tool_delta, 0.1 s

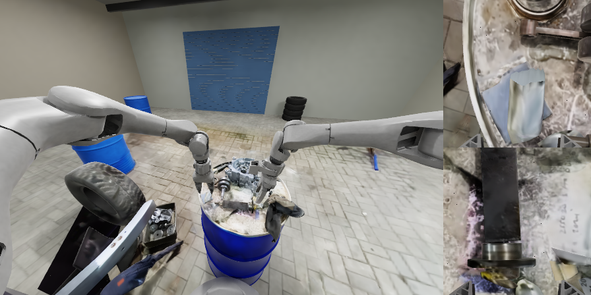R 192 561 446, -15 99 5, 21 -2 98, 63. L -88 579 488, 0 99 10, 100 0 -6, 56. Base. Camera 669, 0 51 86, 100 0 0

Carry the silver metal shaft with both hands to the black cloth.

R523481520504501496501 L500500500500500500501 B500500500
